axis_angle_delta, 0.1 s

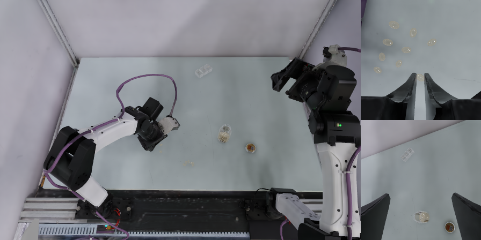R 303 -293 382, 95 5 -32, -8 -92 -37, 85. L 235 145 50, 10 -24 -96, -86 -51 4, 10. Camera -177 14 963, 51 2 -86, 1 -100 -1

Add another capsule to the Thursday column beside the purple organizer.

right position: 0.0 0.0 0.0; rotation: -0.52 -0.53 -0.67 0.1
left position: 2.6 3.9 0.4; rotation: 0.00 -0.14 0.99 18.3; gripper: 0.0
